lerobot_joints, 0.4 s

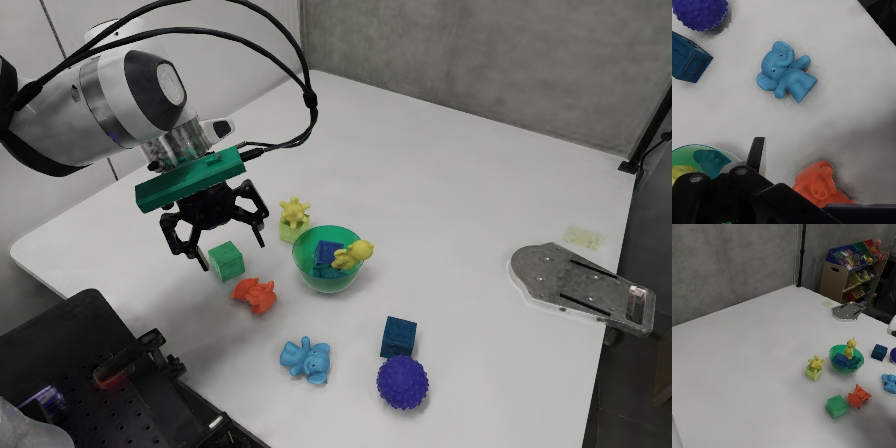R joints 3 -1 13 -156 -41 144 -9, 367 49 229, 6 -39 -92, -88 42 -23, 88. Camera 146 -377 718, 53 51 -68, 69 -72 1
{"j1.pos": 3.2, "j2.pos": -1.2, "j3.pos": 13.3, "j4.pos": -156.4, "j5.pos": -41.4, "j6.pos": 144.4, "j7.pos": -8.7, "grip.pos": 100}

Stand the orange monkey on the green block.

{"j1.pos": 7.5, "j2.pos": 14.6, "j3.pos": 15.6, "j4.pos": -145.0, "j5.pos": -49.8, "j6.pos": 140.6, "j7.pos": -8.4, "grip.pos": 100}
